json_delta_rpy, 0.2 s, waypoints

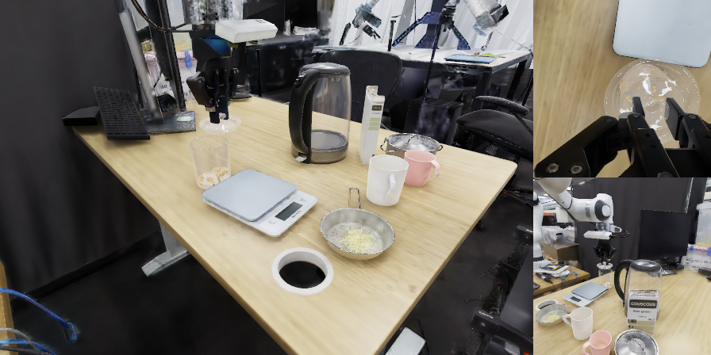R 719 204 163, 0 0 -100, -29 96 0, 27. Camera 202 527 344, 66 -57 -49, -67 -74 -3

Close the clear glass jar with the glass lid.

{"arm": {"position": {"x": 24.0, "y": 19.2, "z": -18.3}, "rotation": {"roll": -0.2, "pitch": 0.0, "yaw": 3.0}, "grip": 0.00}}
